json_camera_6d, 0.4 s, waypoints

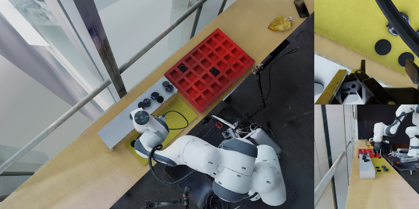R -74 154 1354, -1 29 96, -33 90 -28, 66. Camera 1466, 1 -28 -96
{"arm": {"position": [-0.074, 0.154, 1.354], "rotation": [0.943, 0.323, -0.084, -0.333, 0.902, -0.276], "gripper": 0.066}}

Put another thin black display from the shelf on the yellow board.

{"arm": {"position": [-0.124, 0.088, 1.364], "rotation": [0.999, -0.045, 0.019, 0.048, 0.961, -0.271], "gripper": 0.066}}
